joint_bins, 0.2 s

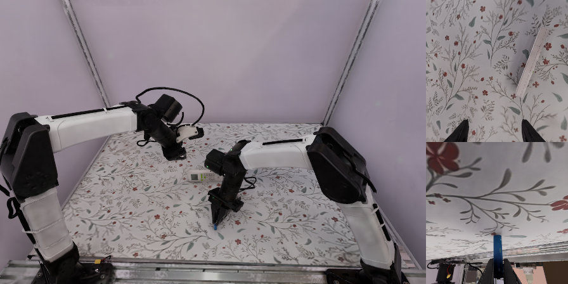R joints 56 127 94 -56 -34 92, 158 3 42, -45 33 -83, -59 -81 -1, 9. L joints -35 105 87 -44 1 36, 367 135 153, 38 -28 -88, -90 -34 -28, 56. Camera -175 -5 653, 76 3 -65, 3 -100 -2

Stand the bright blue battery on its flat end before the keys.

128 125 133 125 126 129 0 128 128 128 128 128 128 157
